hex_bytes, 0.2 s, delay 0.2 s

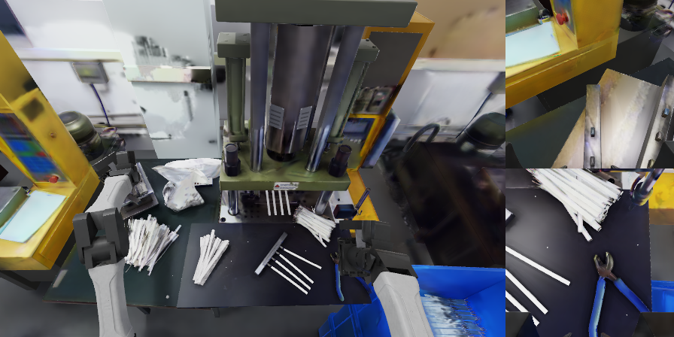R 303 721 275, -1 87 49, 100 1 2, 27. L -513 781 604, -72 58 38, 49 3 87, 42. Camera 909, 2 72 69, 100 -3 0

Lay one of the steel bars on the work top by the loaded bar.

800800800800800800A217D67F78308008008006FF
